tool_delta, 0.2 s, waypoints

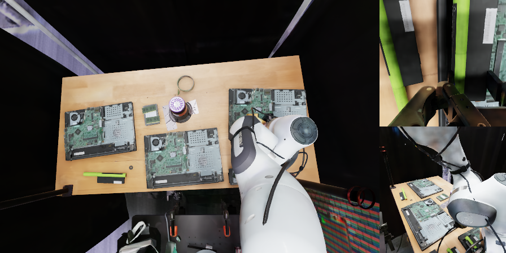R 249 807 112, 1 99 13, 4 -13 99, 45. Camera 861, -8 98 17, 100 8 0

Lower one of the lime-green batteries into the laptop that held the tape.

R502499500501501500485
